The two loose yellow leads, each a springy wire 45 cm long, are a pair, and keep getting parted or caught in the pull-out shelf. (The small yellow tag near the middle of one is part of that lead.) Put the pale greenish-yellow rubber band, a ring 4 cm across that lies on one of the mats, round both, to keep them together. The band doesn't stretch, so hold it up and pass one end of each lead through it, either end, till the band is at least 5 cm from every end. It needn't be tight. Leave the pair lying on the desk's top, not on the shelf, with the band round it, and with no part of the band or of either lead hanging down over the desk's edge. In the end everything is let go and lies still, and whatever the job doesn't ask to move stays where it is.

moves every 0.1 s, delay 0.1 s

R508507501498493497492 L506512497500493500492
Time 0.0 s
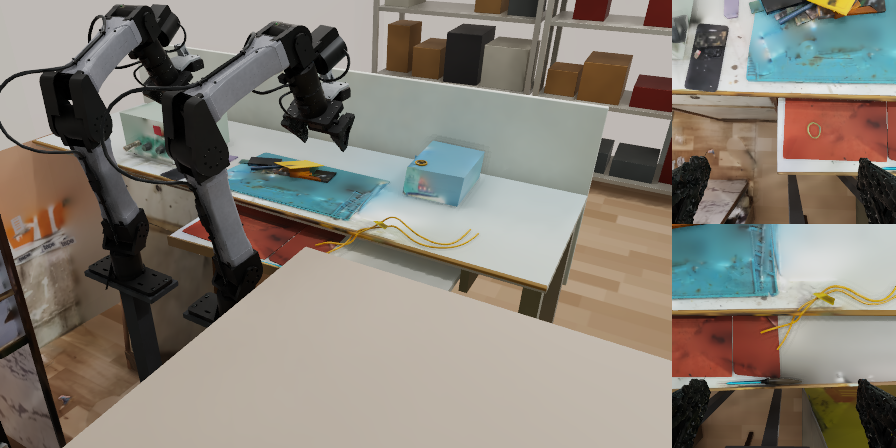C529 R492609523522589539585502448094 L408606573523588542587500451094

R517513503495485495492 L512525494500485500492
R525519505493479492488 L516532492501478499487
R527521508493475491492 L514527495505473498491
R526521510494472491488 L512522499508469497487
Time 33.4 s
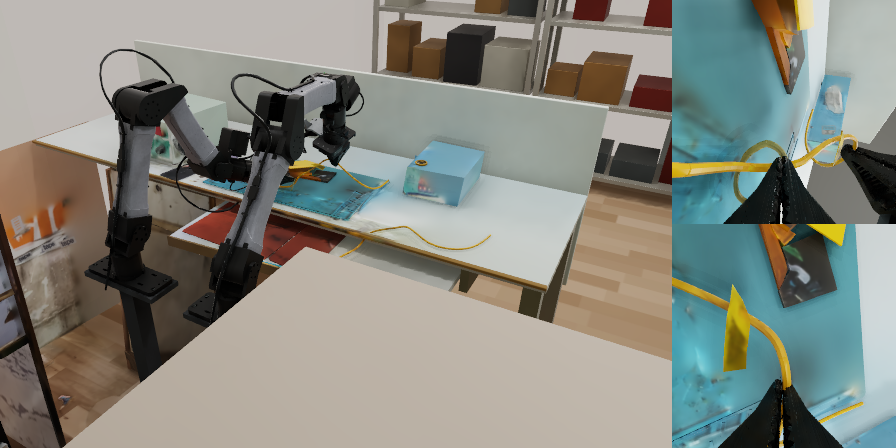C529 R496651594500592540563470571003 L469661592582536545530407520003

R497528505497498500519 L498499505501497500500
R496526503497498501514 L498499504
R496522504497498501500 L499499504
R495523503497499501500 L499499503
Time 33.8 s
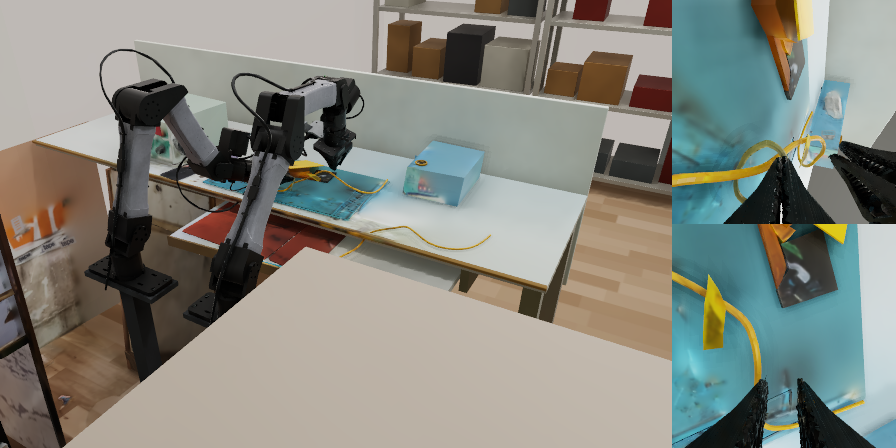C529 R497653594500592540563469571021 L468661593580536547530407520003

R495523503497499501500 L500499502
R495512498496504503500
R496496493496509504500
R500482486497517505506
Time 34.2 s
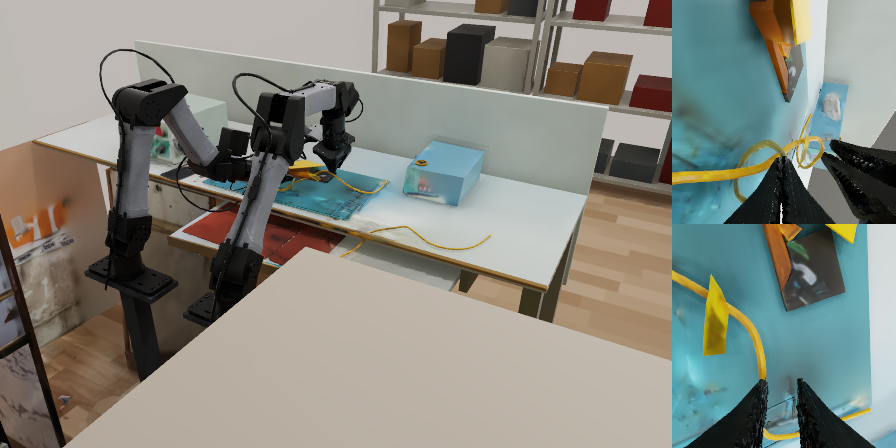C529 R496656595500592539563470572021 L468661594580536548530407520003

R504472479497524506506
R508469472497528507507
R513462467498530506500
R516457465500532505500
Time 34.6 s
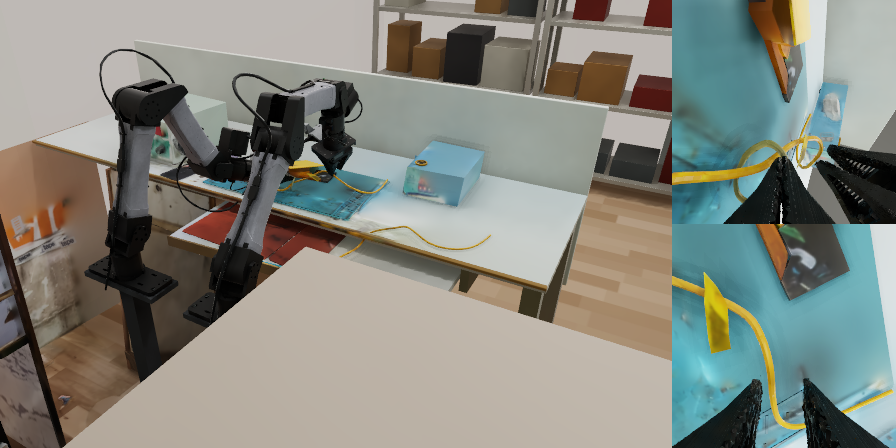C529 R497655592502594534576476561029 L468661594580536548530407520003

R519457463500533505500
R520464462499533506500
R519473461498533507500
R518480462497533507500
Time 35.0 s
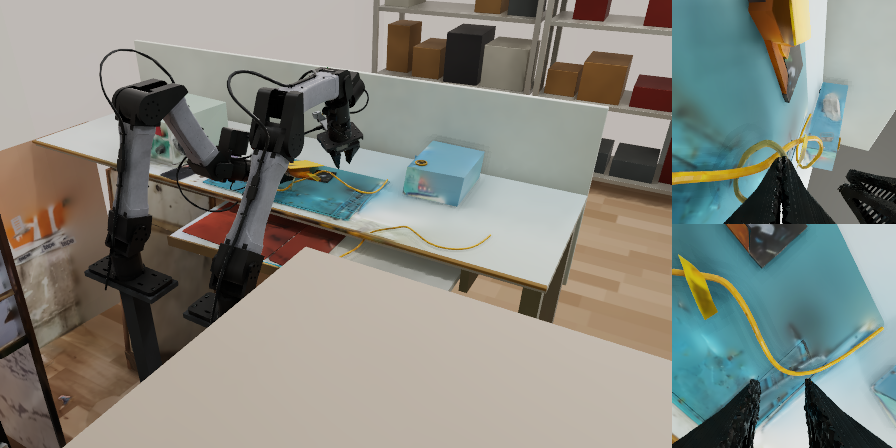C529 R502648585508594533591479537030 L468661594580536548530407520003

R518480462498532506500
R518480462498532506500
R518481462498532506500
R518482461498533506500
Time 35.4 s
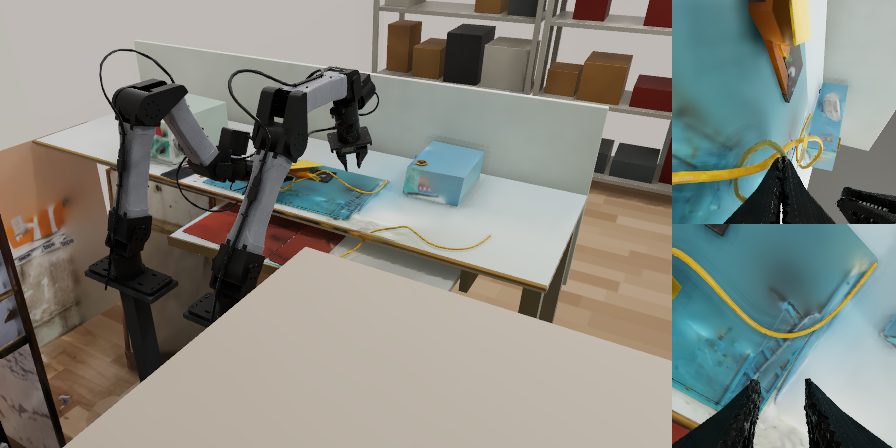C529 R509647578511595528598486510030 L468661594580536548530407520003

R518484461498533506500
R518484459499532505500
R518485458499532505500
R517486456498532505500
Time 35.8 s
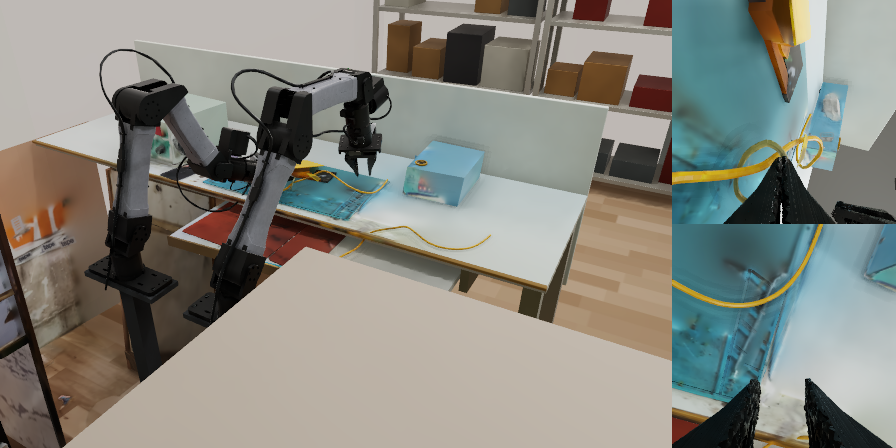C529 R515648570512597522598492482030 L468661594580536548530407520003

R517486457499532505500
R516488457498532505500
R515489456498532505500
R514489457498532505500
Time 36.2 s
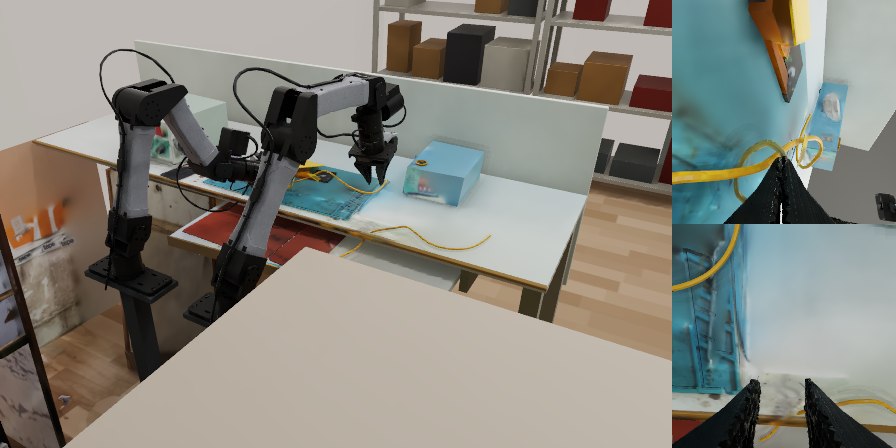C529 R523649560513598517589496455030 L468661594580536548530407520003

R512490458498532505500
R510490460498532505500
R508491462498532505500
R506493465497531505500
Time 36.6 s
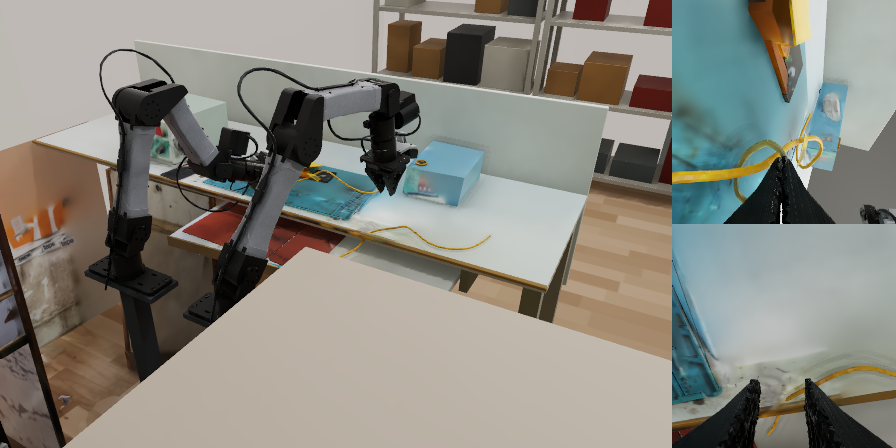C529 R529652551512599512573499431030 L468661594580536548530407520003

R504495467497530506500
R501494473497524505500
R500497476497523505500
R499499478496521505500
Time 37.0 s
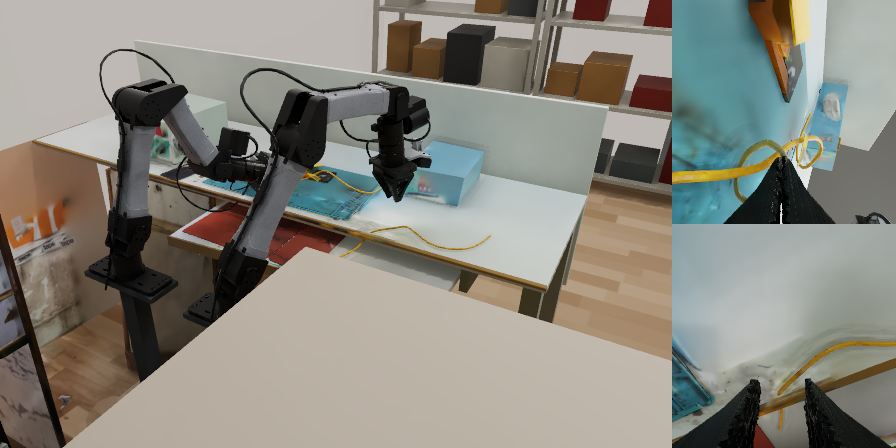C529 R532652545511599509554502416030 L468661594580536548530407520003

R499501479496521505500
R498501481496517505500
R498503481495516505500
R498505482495516505500
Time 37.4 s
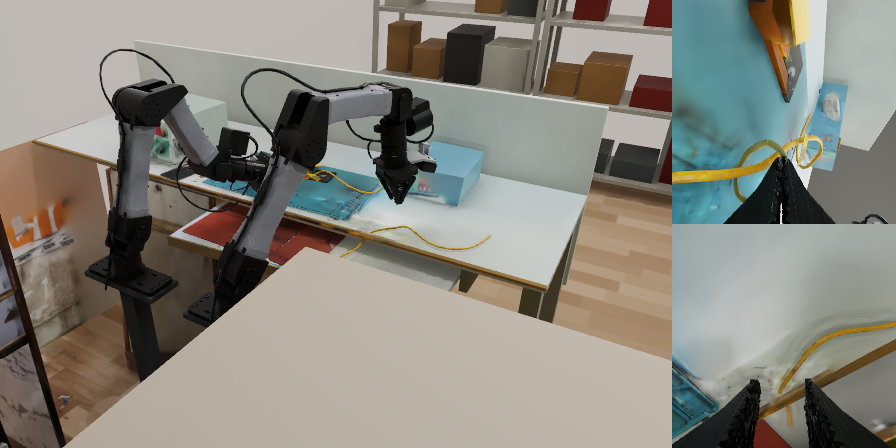C529 R533652543510599508540503408030 L468661594580536548530407520003

R499507481495517506500
R500509481495517506500
R499508482494514506500
R497505485495511505500
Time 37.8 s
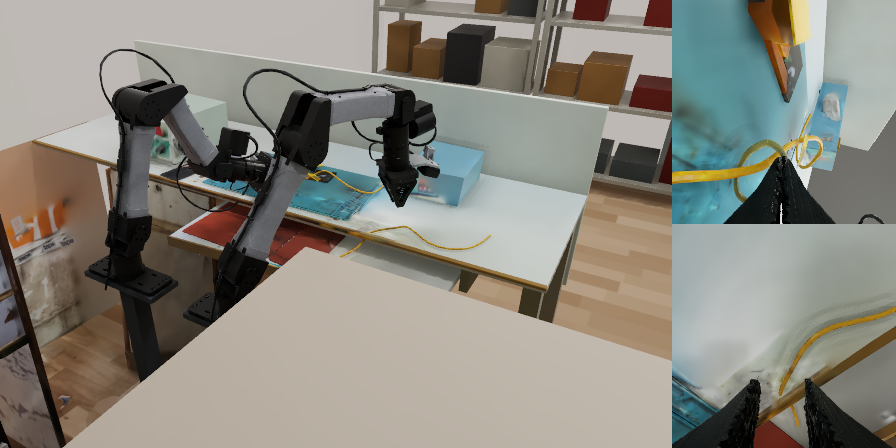C529 R534654541508599506529503404030 L468661594580536548530407520003

R496502487495507504500
R496500488496506503500
R496499488496505503500
R496499488496504503500
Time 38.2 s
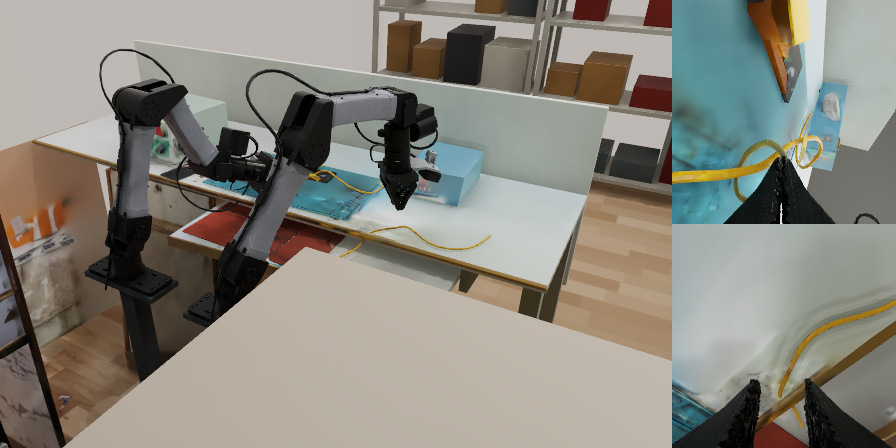C529 R534655541507600505524503403030 L468661594580536548530407520003

R497499489496503503500
R499499492497502502500
R500499496
R499501498
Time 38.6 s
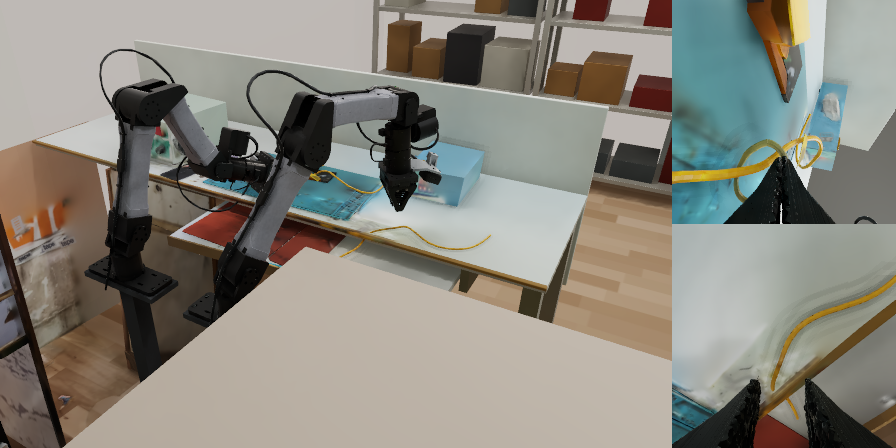C529 R533654538505600502521501402030 L468661594580536548530407520003

hold
hold
hold
R499511501500507501500
R498521501499513502500
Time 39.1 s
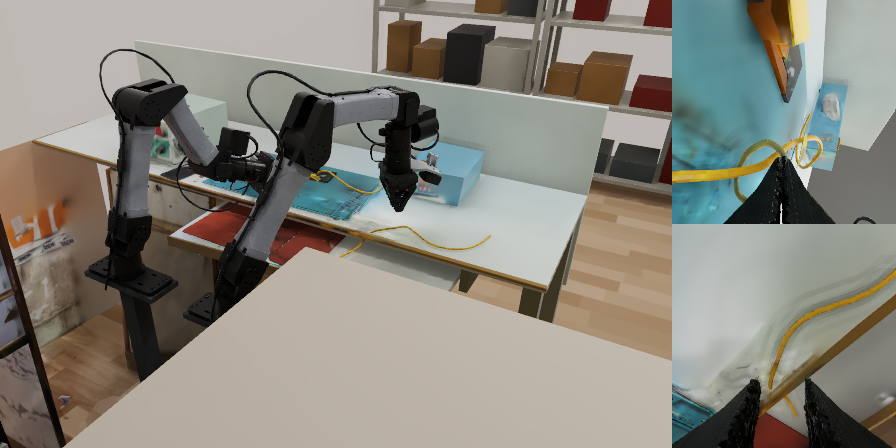C529 R533654538504600501520500402030 L468661594580536548530407520003

R496530501499519504500
R498534503499522503500
R501530505501519501500
R502525507502516500500
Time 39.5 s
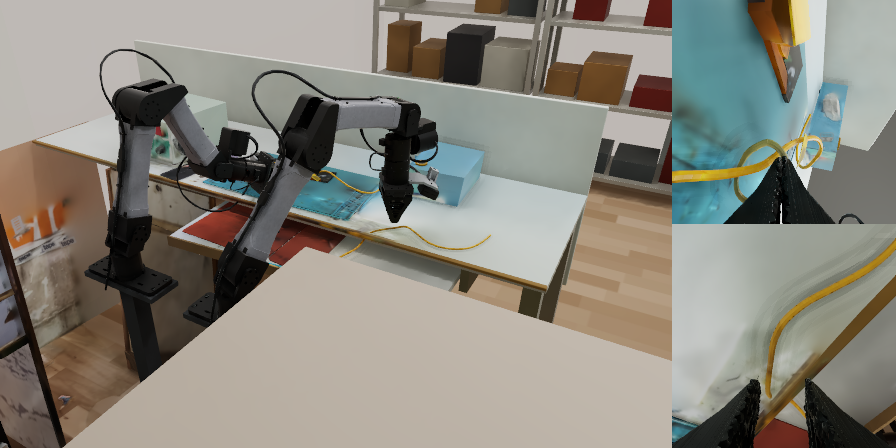C529 R531662536499600496504496400030 L468661594580536548530407520003

R504518507503510499500
R504515507503506498500
R503513507503503499500
R502511506503501499500
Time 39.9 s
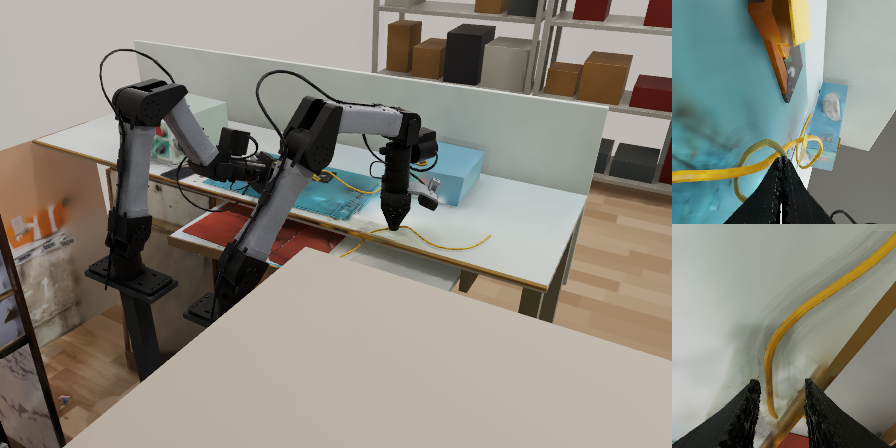C529 R531667536498600496493496400030 L468661594580536548530407520003

R502508506
R501507505
R501505505502500499469
R501505505502500499469
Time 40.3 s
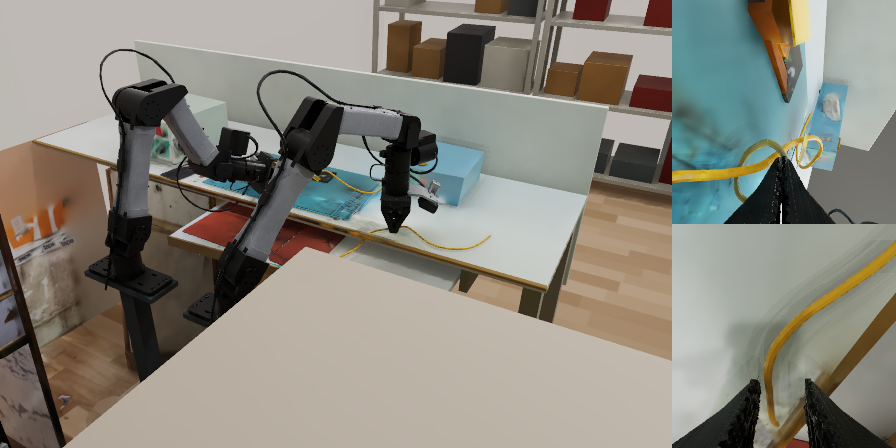C529 R531668536499600496493496400021 L468661594580536548530407520003

R501505505502500500489
R501504504
R501503504
R500503504
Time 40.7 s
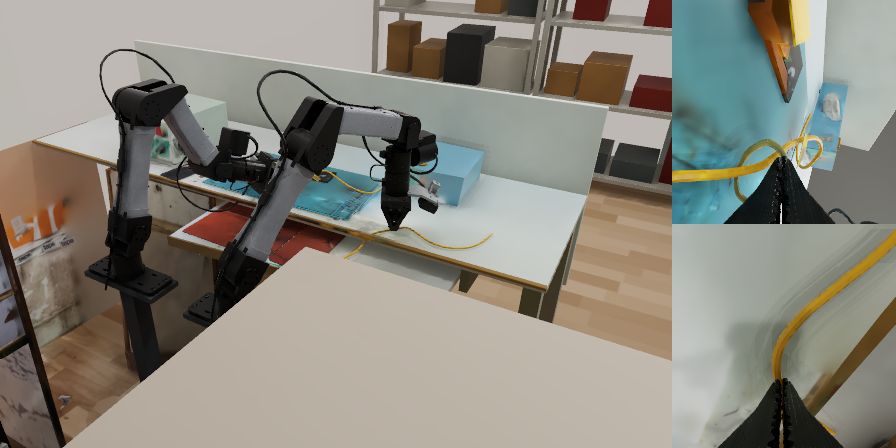C529 R531668536499600496493496400004 L468661594580536548530407520002

R497501498
R495499494
R492498487
R489493484
R487491484
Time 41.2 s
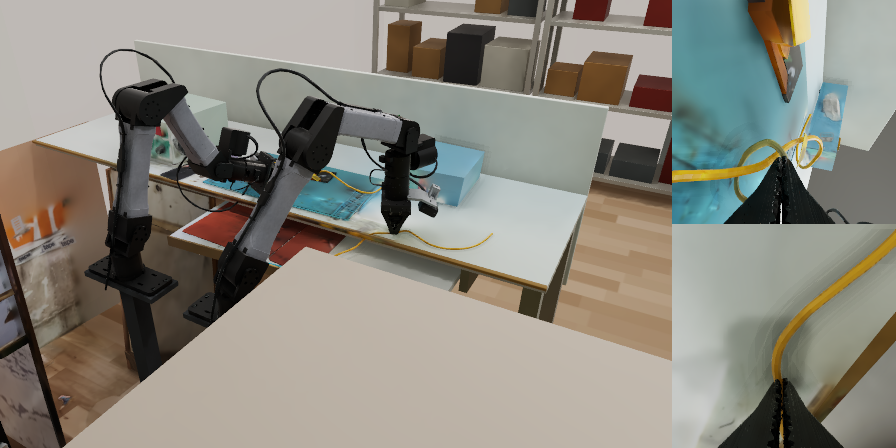C529 R532670536501600498492498400004 L468661594580536548530407520002

R484491482
R483491481498499503497
R482491479497499504497
R482491478497498504497
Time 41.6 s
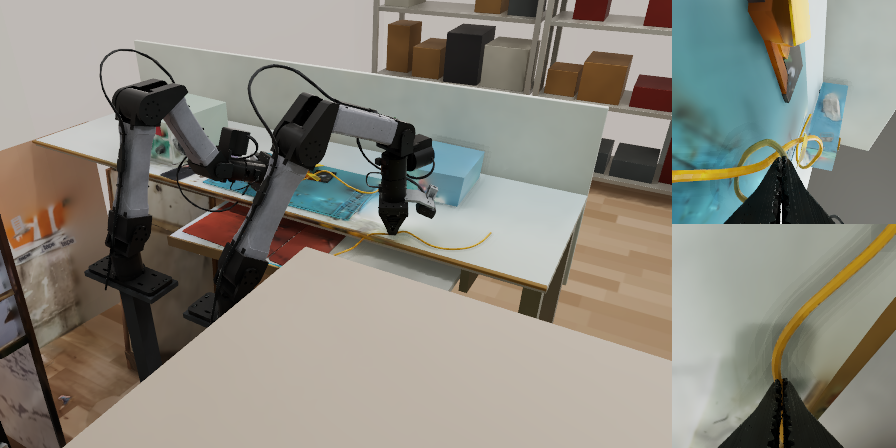C529 R530670534503600501491502400004 L468661594580536548530407520002

R485491481496498504497
R484491480496498504497
R484491479496498504497
R483491478496498504497
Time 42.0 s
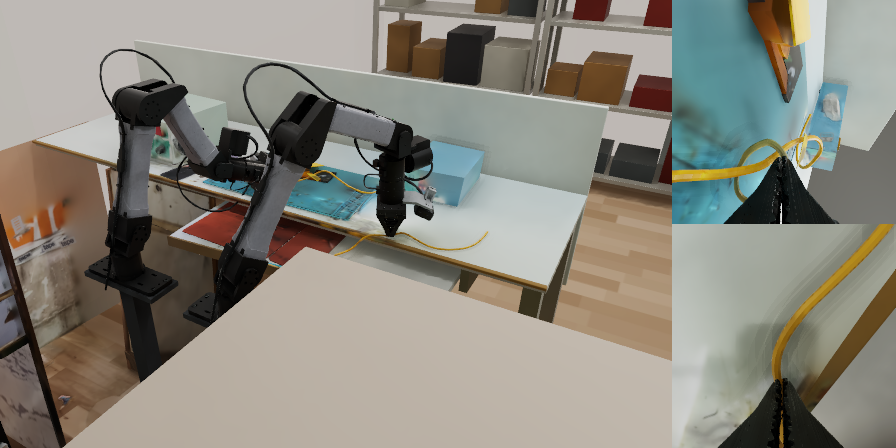C529 R529670533503600502491503400004 L468661594580536548530407520002

R485491479495497505497
R487491482495497504497
R488491484495497504497
R488491484495498504497
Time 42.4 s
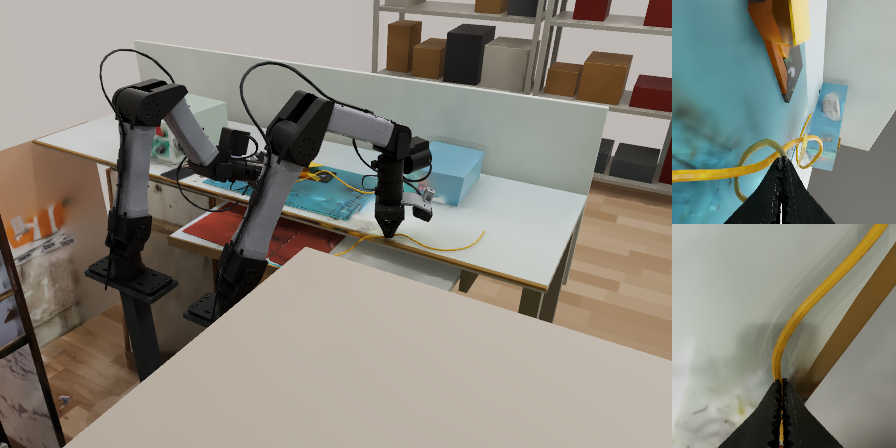C529 R528670532503600502491503400004 L468661594580536548530407520002

R488491484495498504497
R488491484495498504497
R488491484495498504497
R489491486496499503497
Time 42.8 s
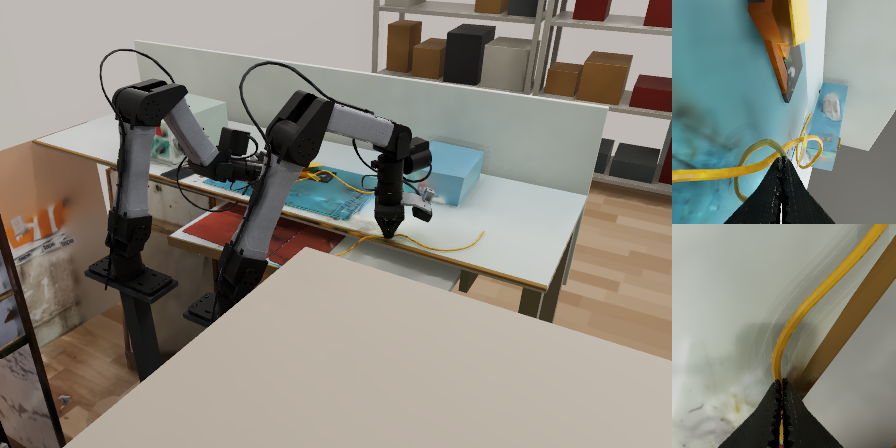C529 R527670530501600501492501400004 L468661594580536548530407520002

R493491492
R498491499
R503493503
R504496505502500497497
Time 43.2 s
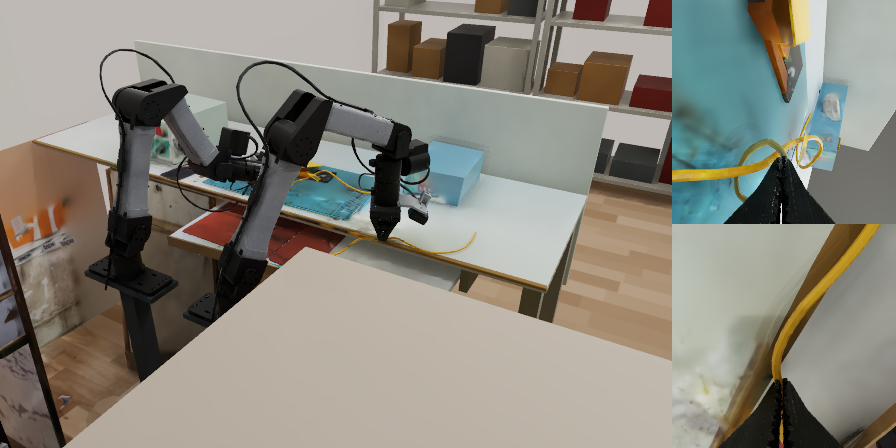C529 R524669526497600497492497400004 L468661594580536548530407520002

R505498505
R505499504
R505499504
R505499504
R504499504
R505499504
R504499504
R504499503
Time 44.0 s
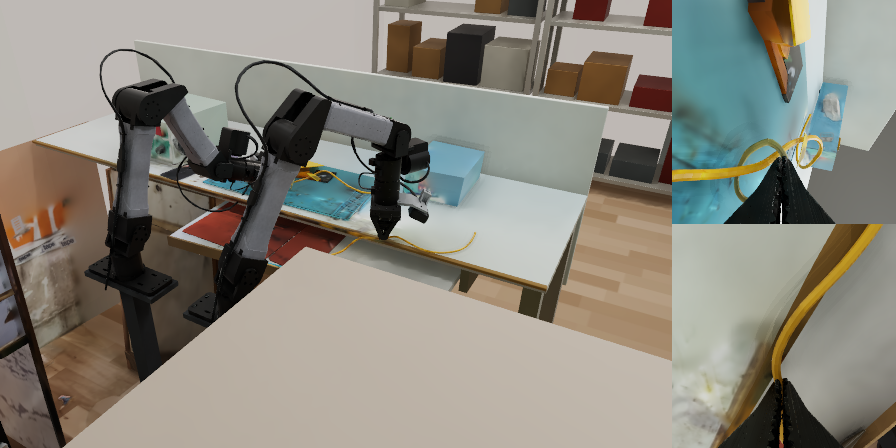C529 R525668526498600497492497400004 L468661594580536548530407520002

R503499502
R502499501
R501499501
hold
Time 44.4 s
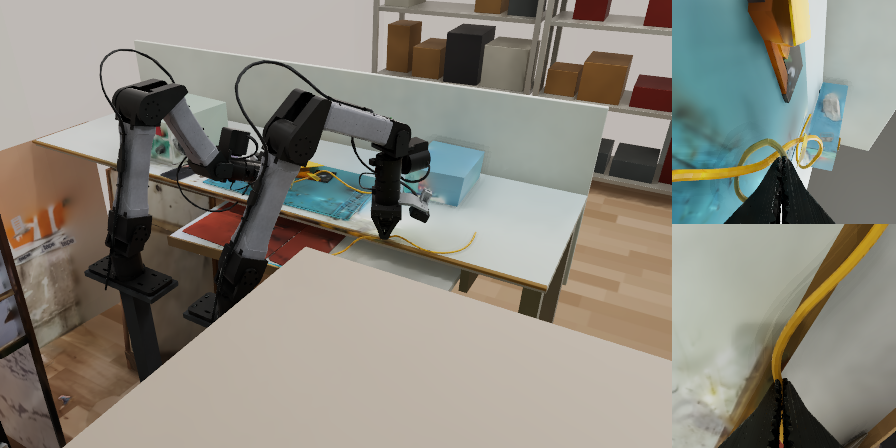C529 R525668527499600498492498400004 L468661594580536548530407520002

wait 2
R500480501
R500462501
R497454505500502501497
R489457506498505503497
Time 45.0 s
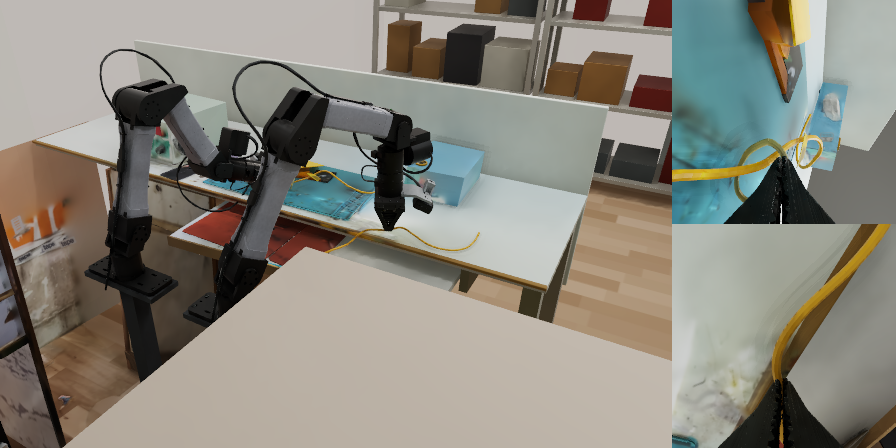C529 R528661529503600502492502400004 L468661594580536548530407520002

R480475514498513506497
R474490525498520508497
R472504533499524509497
R474512538499527509497
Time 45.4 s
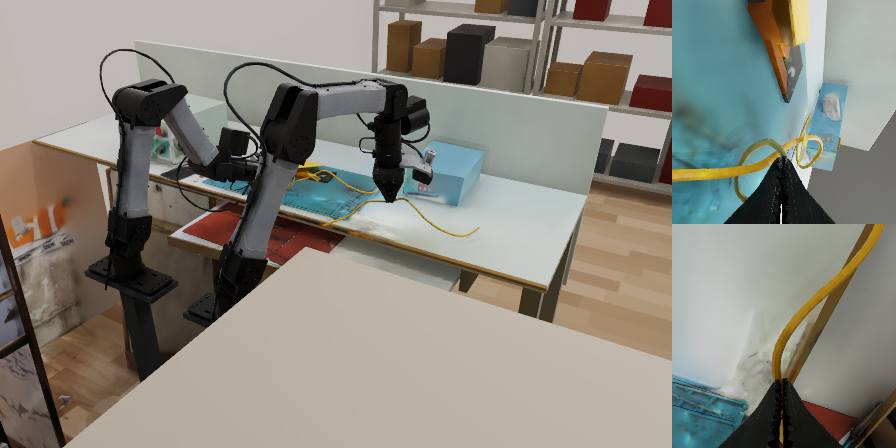C529 R528647537508599506482508402003 L468661594580536548530407520002

R481521526498522510497
R482523527498523510497
R483522531499524510497
R485519526499519509497
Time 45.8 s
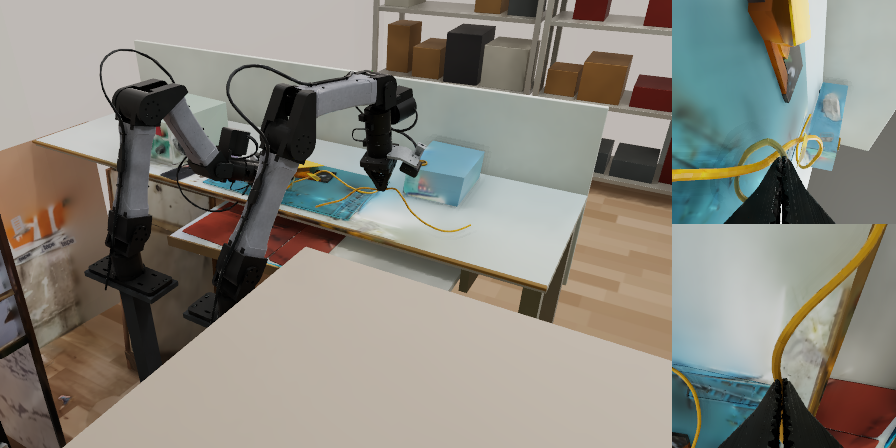C529 R524646547509599509462512408004 L468661594580536548530407520002

R481521530499521509497
R480523532499524509497
R480526536498522509497
R478531535497519509497
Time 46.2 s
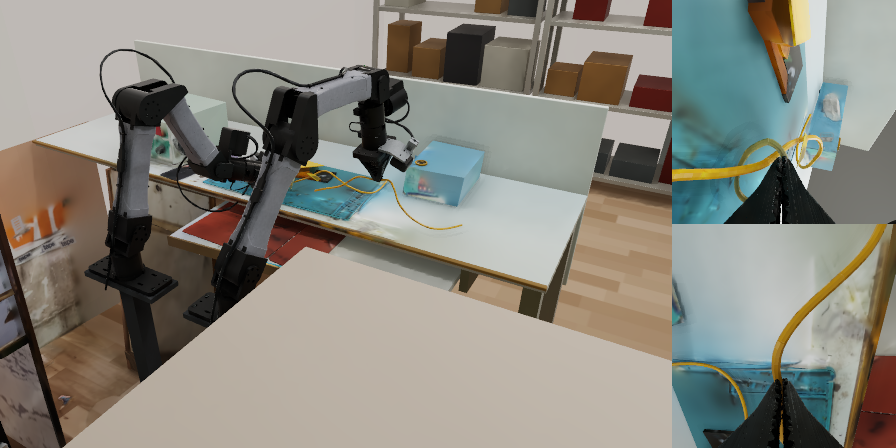C529 R522645558511599513445517418004 L468661594580536548530407520002

R482532520495513509497
R484535512494509508497
R486535508493506507497
R486536511493504507497
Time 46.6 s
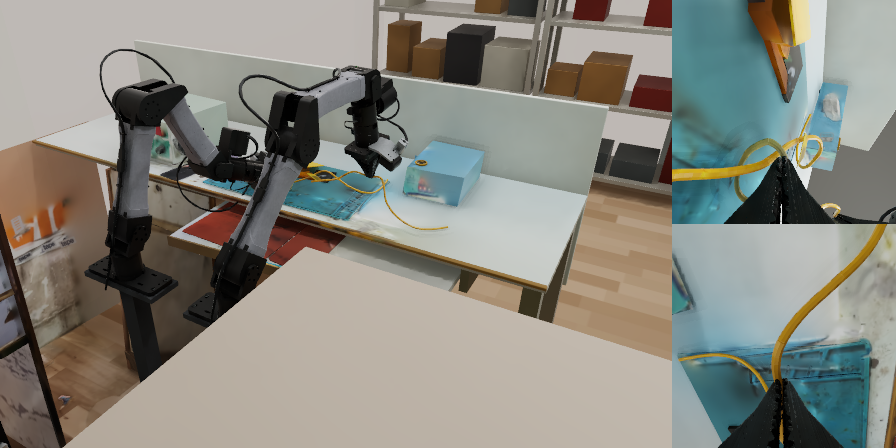C529 R518647567510598514436518425004 L468661594580536548530407520002

R488535509493502506497
R489534508494501505497
R490531506494501505497
R491531507494501505497
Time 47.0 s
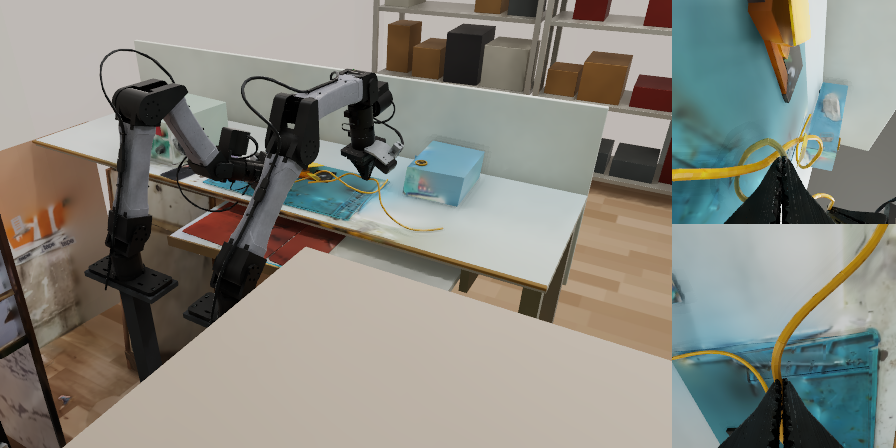C529 R516650569509599513434516426004 L468661594580536548530407520002

R491533508494501505497
R491534509494501504497
R491532509495501504497
R493530508495500503497
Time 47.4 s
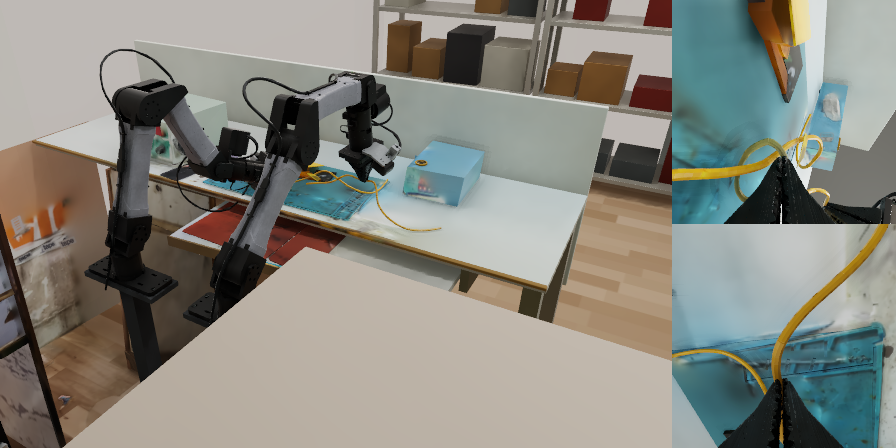C529 R514652571508599512434515427004 L468661594580536548530407520002

R495529506495500503497
R496529504495500504497
R497528503495501503497
R496528503495501503497
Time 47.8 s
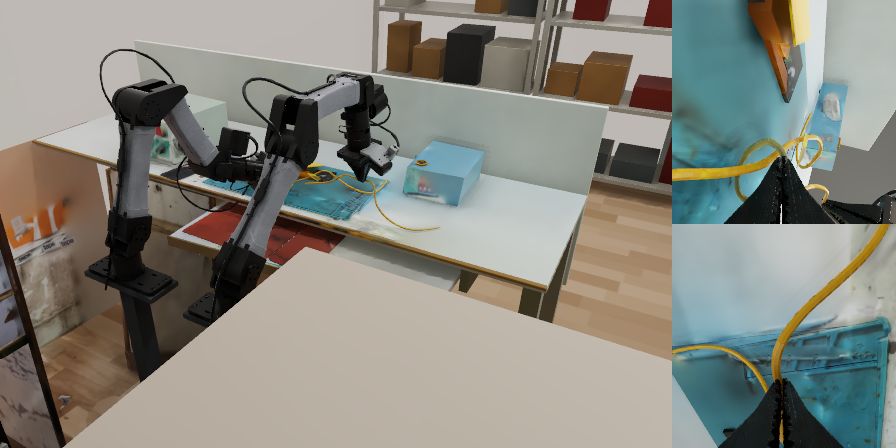C529 R514653572508599513434515426004 L468661594580536548530407520002

R496525502495500503497
R497517500496500502497
R499508499
R500501498
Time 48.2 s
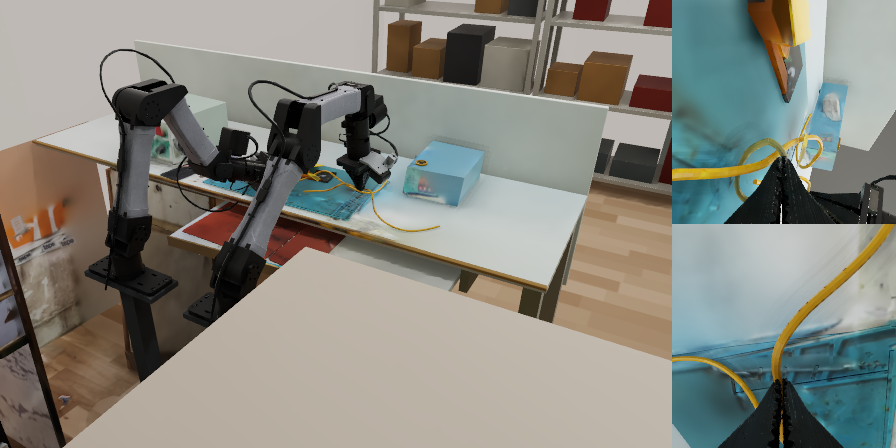C529 R513660573506599509433510426004 L468661594580536548530407520002

R500499498
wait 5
R495497501
R492496502
R490494503
R490494503
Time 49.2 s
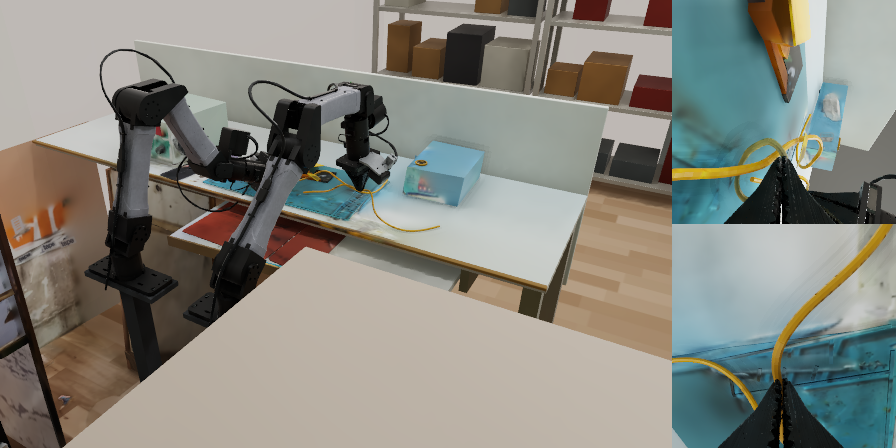C529 R512660574506599508433510426004 L468661594580536548530407520002

R490493502
R491492501
R490490501
R490490501
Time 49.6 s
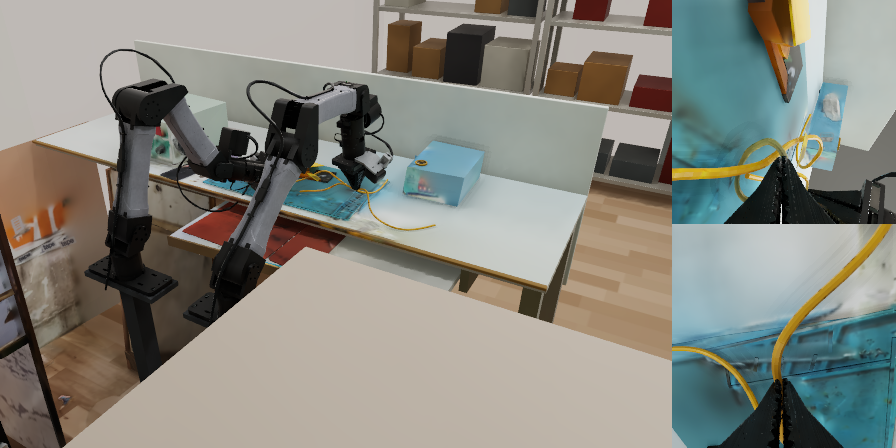C529 R510660575506599508433510426004 L468661594580536548530407520002

R492490500
R495491498
R497492497
R498492497
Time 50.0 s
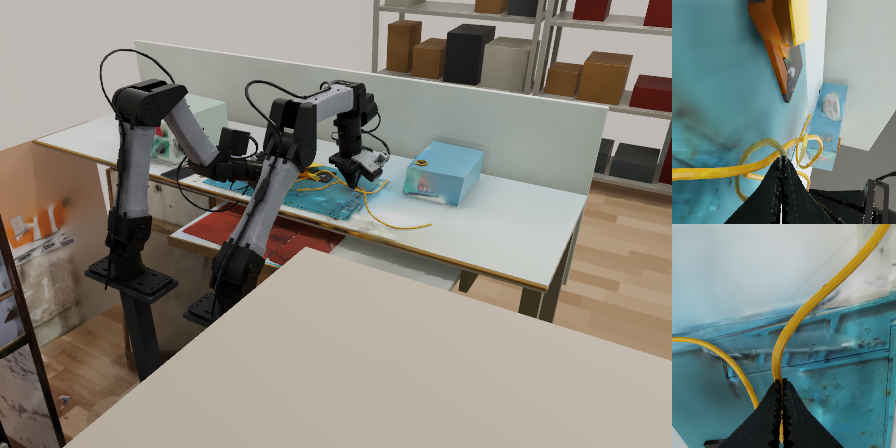C529 R508659576506599508433510426004 L468661594580536548530407520002

R498492497
R498492497
R498493498
R499494498
R499495499
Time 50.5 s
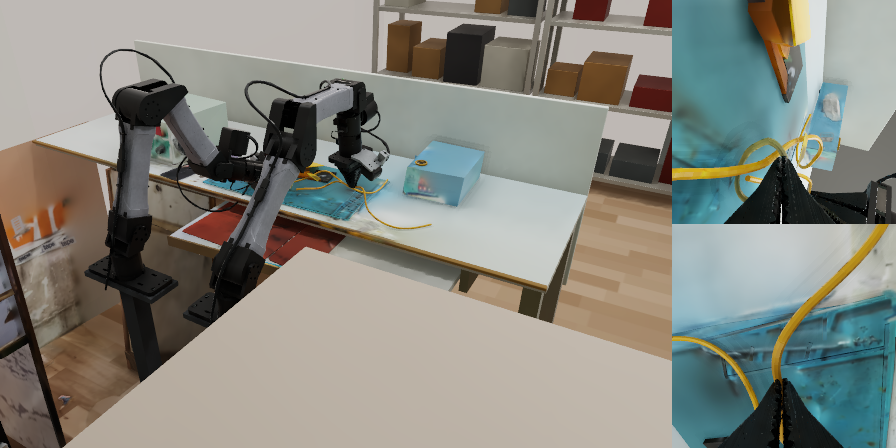C529 R508658575506600508433510426004 L468661594580536548530407520002

R500496499
R500496500
R500496501
R500497501
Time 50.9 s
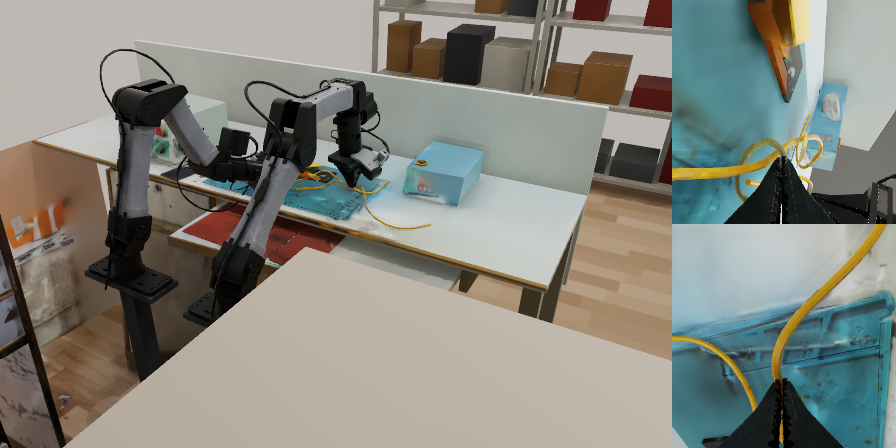C529 R507658575505600507433509426004 L468661594580536548530407520002

R500498501
R500498501
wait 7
R497497501
R494495502
R491494503
R489494504
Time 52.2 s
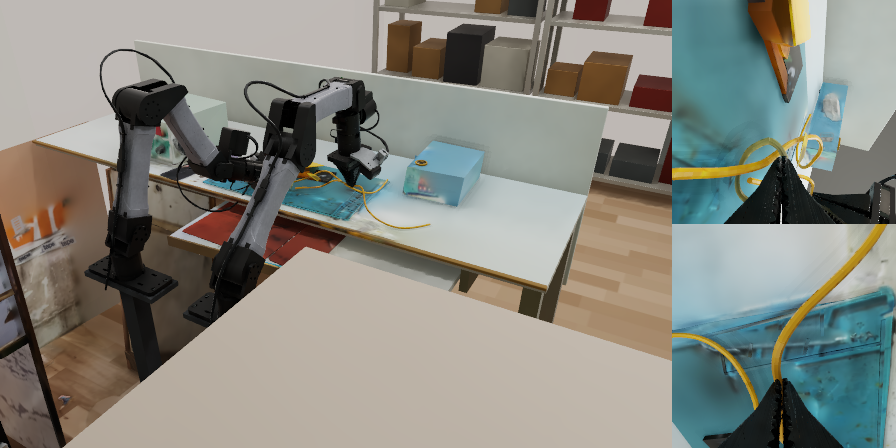C529 R507658576505600508433509426004 L468661594580536548530407520002

R487496504
R486498504
R483499505500500500497
R481501506500499500497
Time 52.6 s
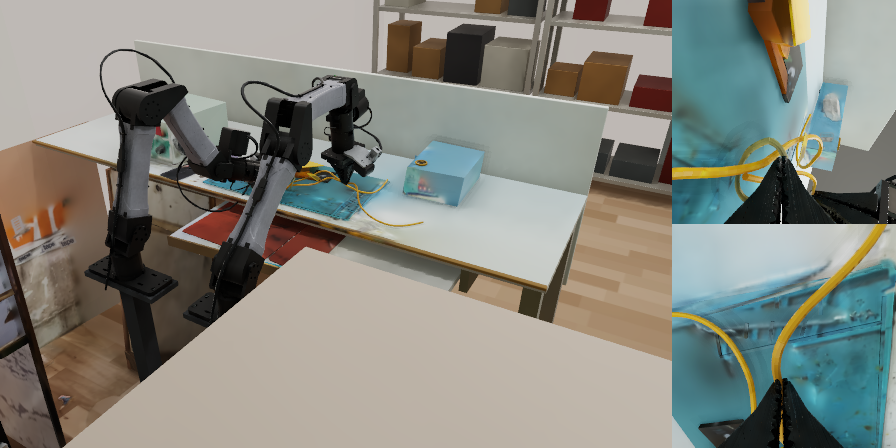C529 R502657578505599508434510426004 L468661594580536548530407520002

R477502506500497500497
R475505506499496500497
R476506507500494500497
R479506508501494500497
